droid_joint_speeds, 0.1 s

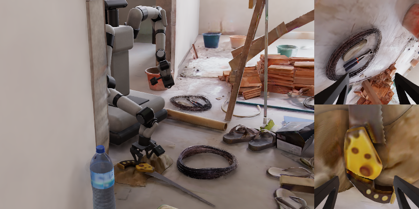R joints -19 24 -7 -66 46 84 16, 405 -323 73, -12 2 -99, -12 -99 0, 73. L joints -65 89 -116 -128 -61 18 -84, 100 394 219, -30 65 -70, -64 41 65, 62. Camera 1239 -1474 866, -52 79 -34, 84 55 0

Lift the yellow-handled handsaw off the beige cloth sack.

[-0.03, -0.01, -0.05, 0.08, -0.06, -0.06, -0.07, 0.18, 0.00, 0.00, 0.00, 0.00, 0.00, 0.00, 0.00, 0.29]
